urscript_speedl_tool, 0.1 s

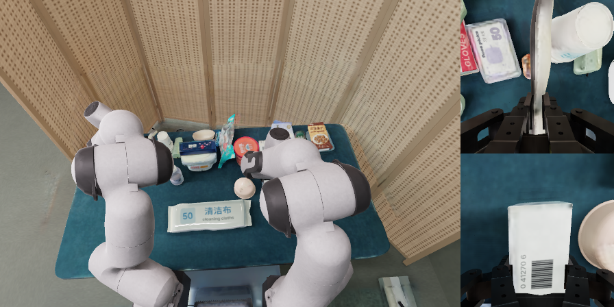R 171 1067 543, 0 100 -3, -100 0 -7, 40. L -400 1012 673, 29 95 12, 96 -29 0, 8. Camera 1136, 0 84 54, 100 0 0

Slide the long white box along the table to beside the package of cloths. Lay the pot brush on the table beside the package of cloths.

speedl(in_tool([0.066, 0.000, 0.005, 0.00, 0.11, -0.01]), a=5) # right
rq_move(255) # right
speedl(in_tool([-0.125, -0.002, -0.001, 0.02, -0.03, 0.00]), a=5) # left
rq_move(254) # left
